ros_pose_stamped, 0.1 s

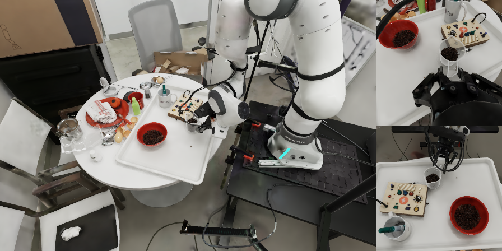R 401 -48 72, 56 -25 -79, -39 -92 1, 45. Camera 217 620 879, 23 -61 -75, -93 -36 0
pose: {position: {x: 0.4013, y: -0.0479, z: 0.0720}, orientation: {x: 0.927, y: -0.187, z: 0.318, w: 0.068}}
gripper: {position: 0.0446}

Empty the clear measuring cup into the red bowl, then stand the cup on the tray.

pose: {position: {x: 0.4008, y: -0.0494, z: 0.0728}, orientation: {x: 0.924, y: -0.200, z: 0.320, w: 0.070}}
gripper: {position: 0.0444}
